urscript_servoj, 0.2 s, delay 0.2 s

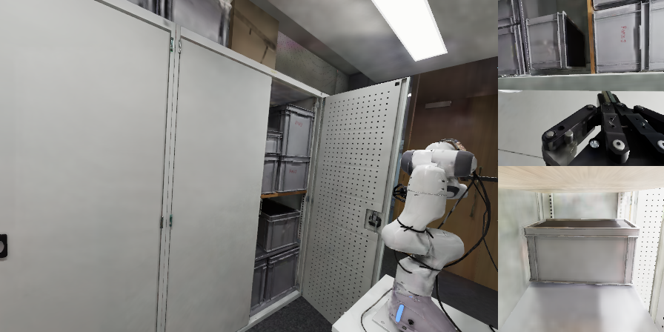R joints -48 2 -41 -117 73 86 -24, 267 -485 656, 94 21 -26, 28 -6 96, 0. Camera -156 972 854, 81 -58 -8, -57 -82 9
servoj([-0.8411, 0.0372, -0.7177, -2.0475, 1.2697, 1.5066, -0.4124])
rq_move(254)

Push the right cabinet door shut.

servoj([-0.7766, 0.0486, -0.6562, -2.2486, 1.2862, 1.2857, -0.5245])
rq_move(255)
